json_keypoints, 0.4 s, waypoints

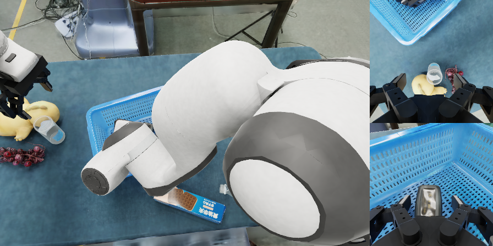R 503 79 39, 67 -25 -70, -33 -94 2, 75. L 521 337 237, 0 0 -100, -90 43 0, 85. Camera 144 -11 766, 46 -5 -88, -10 -99 1
{"right": {"points": [422.4, 109.4, 123.3, 518.4, 124.0, 38.4, 486.9, 34.8, 40.2]}, "left": {"points": [521.0, 336.7, 357.2, 473.4, 359.4, 237.3, 568.0, 313.8, 237.1]}}

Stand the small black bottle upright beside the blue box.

{"right": {"points": [429.8, 112.0, 108.3, 517.1, 108.3, 22.3, 500.9, 60.9, 22.5]}, "left": {"points": [521.2, 336.7, 357.1, 473.5, 359.4, 237.3, 568.0, 313.8, 237.0]}}
